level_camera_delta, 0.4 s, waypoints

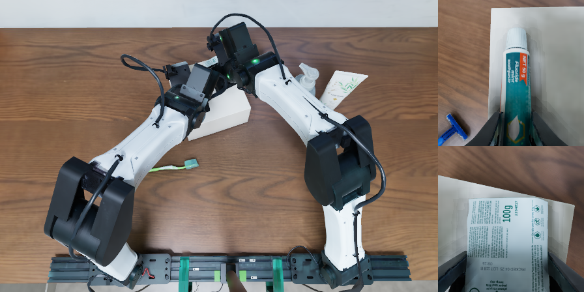R 8 677 451, -32 80 51, 85 0 52, 51. L -92 678 366, -21 78 60, 95 1 33, 22. Camera 788, 0 95 32, 100 0 0

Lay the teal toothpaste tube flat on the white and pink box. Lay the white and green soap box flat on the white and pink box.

R500499502501501500497 L500500500500500500497
